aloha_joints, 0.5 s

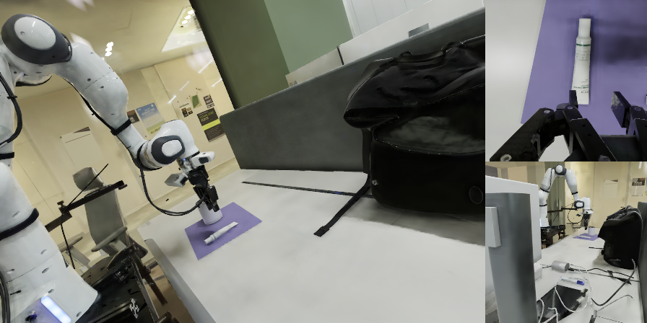R joints 16 25 1 -137 1 164 12, 475 142 110, 1 1 -100, -6 100 1, 43. Camera 197 -704 415, 48 85 -21, 76 -52 -38
[0.271, 0.444, 0.023, -2.395, 0.011, 2.854, 0.211, 0.49]

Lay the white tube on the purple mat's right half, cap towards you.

[0.297, 0.212, 0.030, -2.346, 0.014, 2.566, 0.248, 0.49]
